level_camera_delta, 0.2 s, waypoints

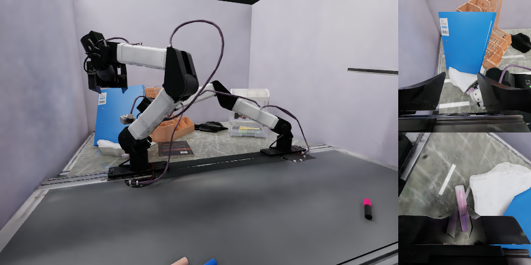R -282 284 820, -64 64 -43, -68 -20 71, 24. L -359 26 835, -24 30 92, 97 0 25, 86. Camera 307, 0 24 97, 100 0 0

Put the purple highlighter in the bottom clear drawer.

R539450516500501500476 L500501500500500499501
